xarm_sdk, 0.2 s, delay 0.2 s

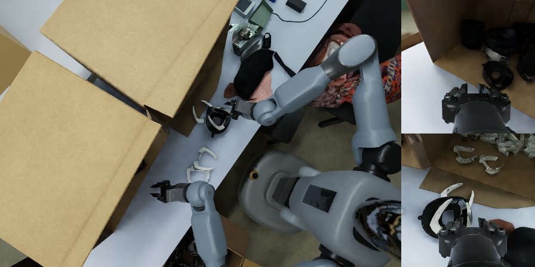R 528 -217 67, 53 0 -84, 17 -98 10, 39. L 653 284 148, 64 37 -67, 50 -87 0, 27. Camera 509 59 1258, 6 -9 -99, -89 -45 -1
right.set_servo_cartesian([528.4, -217.2, 66.8, 172.9, -31.6, 13.3])
right.set_gripper_position(322)
left.set_servo_cartesian([652.5, 283.7, 147.6, -179.7, -47.9, 29.5])
left.set_gripper_position(223)

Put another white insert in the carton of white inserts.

right.set_servo_cartesian([530.4, -217.0, 55.5, 172.7, -31.2, 13.7])
right.set_gripper_position(0)
left.set_servo_cartesian([652.4, 283.8, 147.5, -179.7, -47.8, 29.5])
left.set_gripper_position(228)
